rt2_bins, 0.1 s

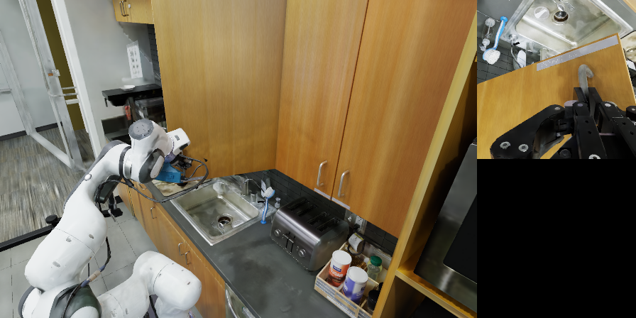R 222 253 561, 55 42 -72, -58 81 4, 10. Camera -208 -630 1096, 55 69 -46, 78 -62 0

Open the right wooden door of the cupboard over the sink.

0 126 117 128 128 127 134 255
